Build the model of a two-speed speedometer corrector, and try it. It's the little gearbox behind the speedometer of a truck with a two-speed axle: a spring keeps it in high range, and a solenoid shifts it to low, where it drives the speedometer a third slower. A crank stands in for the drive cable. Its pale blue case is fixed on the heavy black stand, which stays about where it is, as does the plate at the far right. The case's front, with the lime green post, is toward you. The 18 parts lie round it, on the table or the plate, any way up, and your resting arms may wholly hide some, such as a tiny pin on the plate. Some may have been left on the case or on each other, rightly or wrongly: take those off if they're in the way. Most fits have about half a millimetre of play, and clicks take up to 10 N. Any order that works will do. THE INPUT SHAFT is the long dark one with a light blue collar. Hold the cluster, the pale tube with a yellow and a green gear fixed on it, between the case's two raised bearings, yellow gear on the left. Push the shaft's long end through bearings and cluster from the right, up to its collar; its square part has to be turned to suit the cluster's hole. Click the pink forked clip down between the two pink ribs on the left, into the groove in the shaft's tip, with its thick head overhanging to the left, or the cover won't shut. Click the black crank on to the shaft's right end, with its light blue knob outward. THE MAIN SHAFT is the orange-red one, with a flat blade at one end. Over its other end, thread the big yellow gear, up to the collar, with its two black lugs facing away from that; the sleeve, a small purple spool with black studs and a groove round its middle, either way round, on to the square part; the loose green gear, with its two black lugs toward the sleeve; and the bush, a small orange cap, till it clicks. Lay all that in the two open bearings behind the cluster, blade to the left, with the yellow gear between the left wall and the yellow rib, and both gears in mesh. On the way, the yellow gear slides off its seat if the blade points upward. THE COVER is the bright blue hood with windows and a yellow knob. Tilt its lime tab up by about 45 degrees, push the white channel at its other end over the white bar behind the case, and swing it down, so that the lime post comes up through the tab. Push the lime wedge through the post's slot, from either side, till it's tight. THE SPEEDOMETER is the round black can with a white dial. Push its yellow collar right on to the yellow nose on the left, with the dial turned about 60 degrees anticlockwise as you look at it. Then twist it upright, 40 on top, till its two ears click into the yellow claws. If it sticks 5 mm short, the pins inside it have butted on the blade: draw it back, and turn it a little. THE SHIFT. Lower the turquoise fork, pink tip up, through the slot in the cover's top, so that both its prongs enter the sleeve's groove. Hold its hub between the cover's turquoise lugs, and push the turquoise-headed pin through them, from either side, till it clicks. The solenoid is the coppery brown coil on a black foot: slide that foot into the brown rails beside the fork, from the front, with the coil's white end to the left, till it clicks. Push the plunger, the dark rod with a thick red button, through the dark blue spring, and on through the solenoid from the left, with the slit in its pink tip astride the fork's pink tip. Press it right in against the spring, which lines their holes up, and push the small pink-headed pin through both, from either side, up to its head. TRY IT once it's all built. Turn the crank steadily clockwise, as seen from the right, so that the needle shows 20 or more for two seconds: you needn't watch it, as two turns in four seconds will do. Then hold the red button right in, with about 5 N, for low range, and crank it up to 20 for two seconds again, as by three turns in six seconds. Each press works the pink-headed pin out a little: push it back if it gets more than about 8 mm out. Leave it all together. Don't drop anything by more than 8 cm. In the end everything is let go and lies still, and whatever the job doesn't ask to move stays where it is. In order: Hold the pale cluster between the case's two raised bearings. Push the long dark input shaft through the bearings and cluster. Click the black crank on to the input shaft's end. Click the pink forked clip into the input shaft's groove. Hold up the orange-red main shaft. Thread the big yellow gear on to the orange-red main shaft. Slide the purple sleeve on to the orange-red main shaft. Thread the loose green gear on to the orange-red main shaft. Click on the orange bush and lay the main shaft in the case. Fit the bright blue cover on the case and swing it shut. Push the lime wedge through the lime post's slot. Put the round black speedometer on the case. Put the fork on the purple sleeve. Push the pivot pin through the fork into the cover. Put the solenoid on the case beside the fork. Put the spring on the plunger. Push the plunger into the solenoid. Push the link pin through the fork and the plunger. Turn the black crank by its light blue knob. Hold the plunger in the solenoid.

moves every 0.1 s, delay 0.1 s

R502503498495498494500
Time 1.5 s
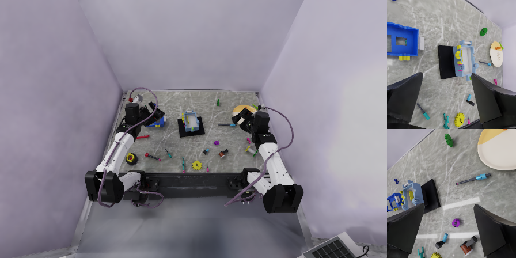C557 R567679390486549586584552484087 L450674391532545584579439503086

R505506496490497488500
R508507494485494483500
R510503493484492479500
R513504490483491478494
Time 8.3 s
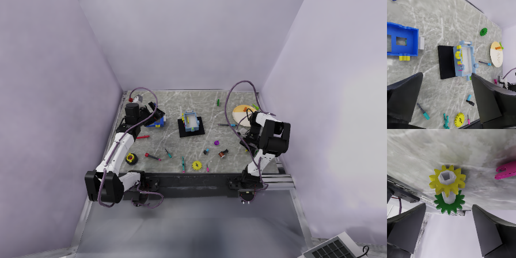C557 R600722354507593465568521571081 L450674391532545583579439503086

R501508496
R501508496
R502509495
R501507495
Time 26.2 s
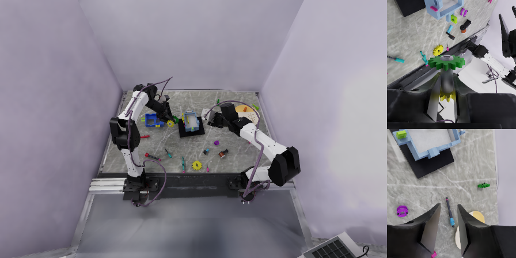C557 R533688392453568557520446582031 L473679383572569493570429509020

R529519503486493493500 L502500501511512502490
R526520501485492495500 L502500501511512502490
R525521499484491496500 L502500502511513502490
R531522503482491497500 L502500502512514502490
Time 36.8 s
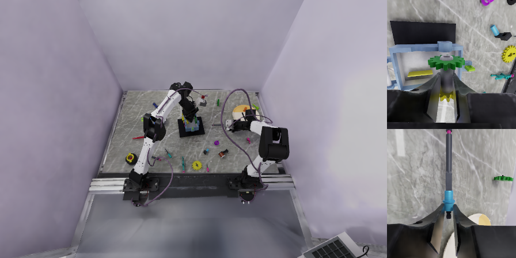C557 R560718404436560547496436577016 L500699400554583485517472406020

R473461520542494503490 L502498498
R472459520542494504490 L502498498
R472457519542494505490 L501498498
R475459519539495505490 L500497499
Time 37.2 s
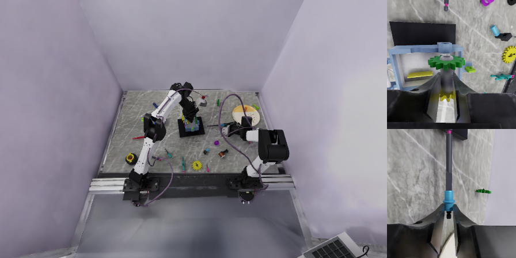C557 R551717404430543557493417556016 L500700399553583484516471406020

R480463516533497504490 L499494500
R484464515528498503490 L499491501
R487463514524499503490 L499491500
R489467512520500503490 L499492500
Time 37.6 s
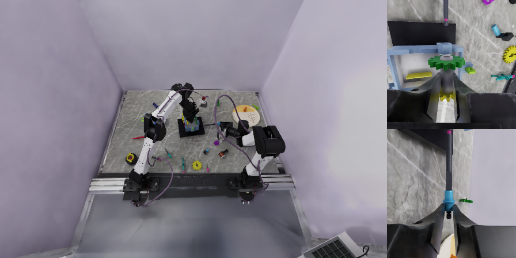C557 R545714405426529560494408538016 L500700399553584485517472405020

R491473509516501502490 L500495500
R492477507512502502490 L500500500
R493480507510503501490 L500503500
R495482508508504501490 L500503500
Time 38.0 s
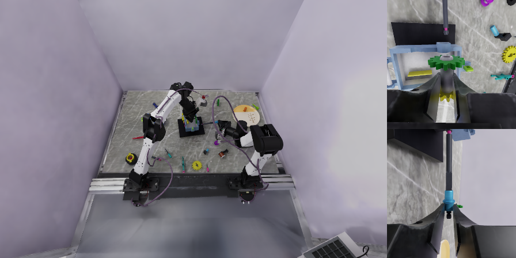C557 R541712405423524559495405531016 L500698399553583486516473405020

R499484508507505501490 L500503500
R502486509506505501490 L500503500
R504486509506506501490 L500502500
R504487509506505500490 L500502500
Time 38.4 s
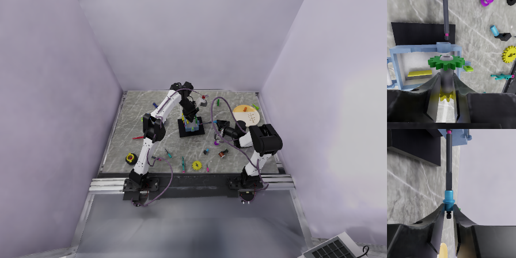C557 R539711405423523560495405530016 L500698399553583486516473405020

R504486509506505500490 L500502500
R504486508506505500490 L500502500
R504487508506504500490 L500502500
R503488506505503501490 L500502500
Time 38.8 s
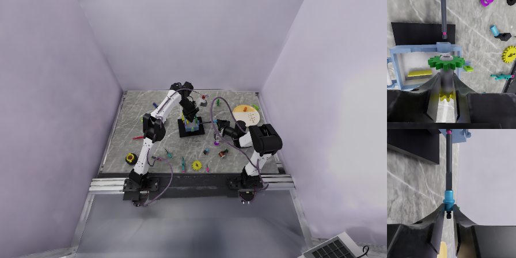C557 R540710406425522562495404528016 L500698399553583486516473405020

R502491504504502501490 L500502500
R501494502 L500502500
R500497501 L500502500
L500502500
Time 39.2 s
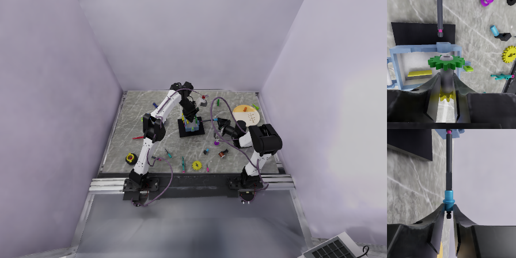C557 R541708408426519565497403524016 L500698399553583486516473405020

L500502500
L500502500
L500502500
L500502500
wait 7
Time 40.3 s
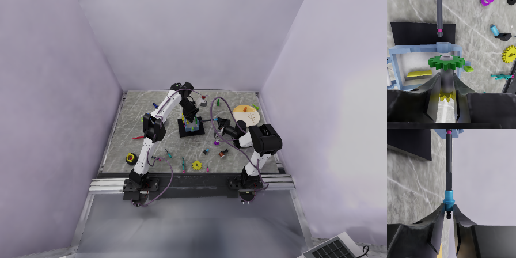C557 R540708408426519565497403524016 L500699399553584485517473405020

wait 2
L500501500
L500504500
L500507499
L500509499
L500509499
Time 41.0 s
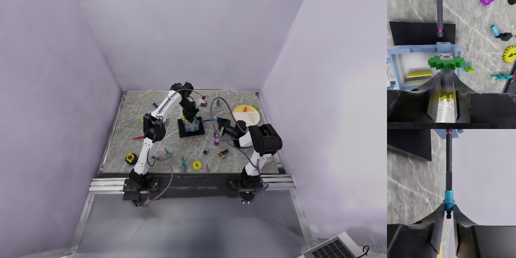C557 R540708408426519565497403524016 L500701399552584484517471406020

L501505500
L500500500502501498490
L500496500503501498490
L500490501504501498490
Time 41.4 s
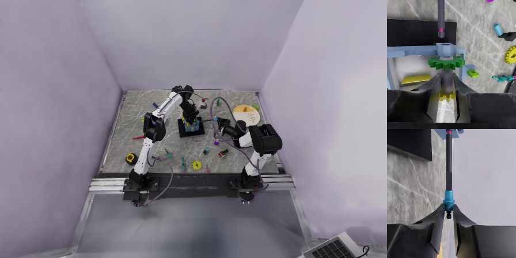C557 R540708408426519564497403525016 L500705399552584483517470406020

L500490501504501498490
L500490500503501498490
L500490500503501498490
L500490500503501498490
L500490500503501498490
L500491500503501498490
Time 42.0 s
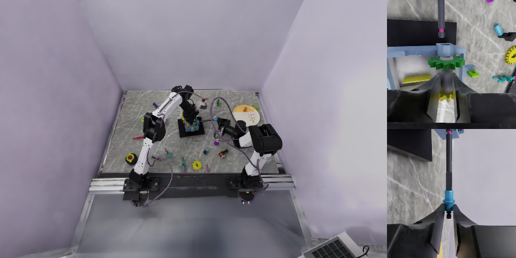C557 R540708408426519564497403525016 L500704399553583484517471406020

L500494501
hold
L501503501
L501504500
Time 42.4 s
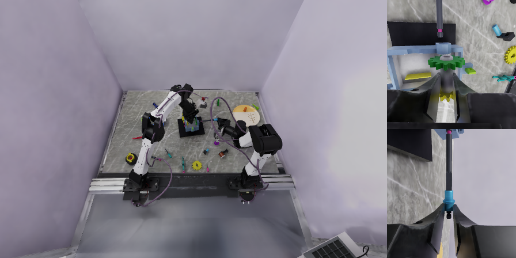C557 R540708408426519564497403525016 L500702399554583486516473405020

L501504500
L501503500
L501504500
L501504500
L501503500
L501503500
L500503500
L500503500
L500503500
L501503500
L501503500
L501503500
L500502500
hold
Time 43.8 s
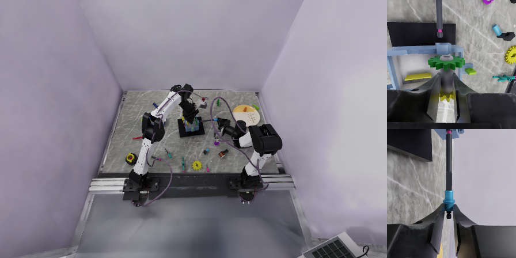C557 R540708408426519564497403525016 L500702399553583485516473405020

L500501500
L501501500
L501503500
L500504500
L500507500
L500510500
L500511500
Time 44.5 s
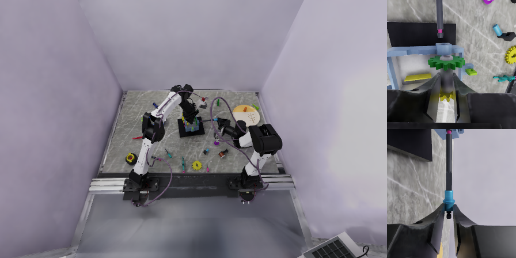C557 R540708408426519564497403525016 L500704399553583485516473405020

L500510500
L500509500
L500507500
L500503500
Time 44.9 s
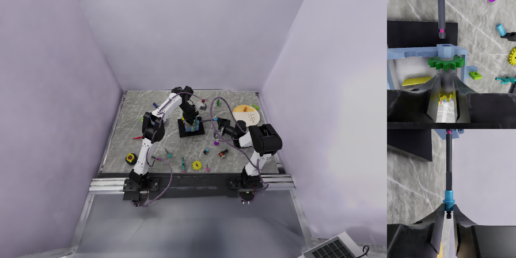C557 R540708408426519564497403525016 L500707399553583484516472405020

hold
L500498500
L500498500
L500498500
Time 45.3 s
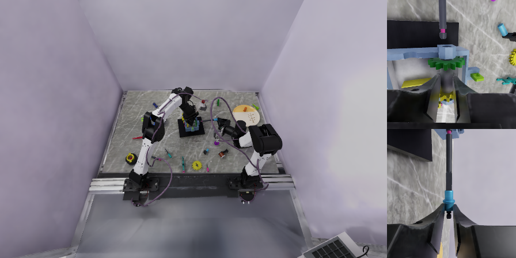C557 R540708408426519564497403525016 L500708399553583484516472405020

L500497500
L500495500
L500494500
L500493500
